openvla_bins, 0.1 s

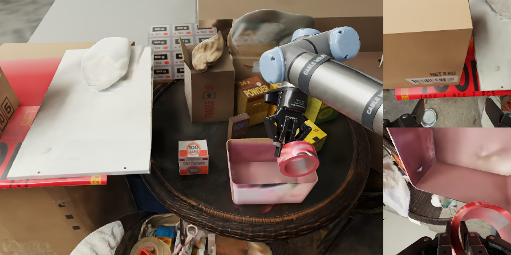R 236 67 836, -21 98 0, 95 21 25, 18. L -525 4 559, -1 25 97, 100 0 1, 88. Camera 848, -2 -69 -73

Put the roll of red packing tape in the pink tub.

128 129 132 129 127 127 0 128 128 128 128 128 128 255
